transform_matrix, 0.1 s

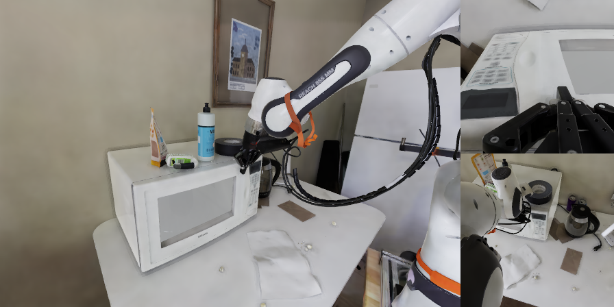R 561 -32 278, 29 -8 -95, 22 98 -1, 0. Camera 193 550 544, 57 -77 -28, -79 -61 4
matrix: -0.932 0.218 0.289 0.561 0.204 0.976 -0.077 -0.032 -0.299 -0.013 -0.954 0.278; gripper: 0.000

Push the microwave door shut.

matrix: -0.915 0.223 0.335 0.589 0.209 0.975 -0.080 -0.038 -0.344 -0.003 -0.939 0.283
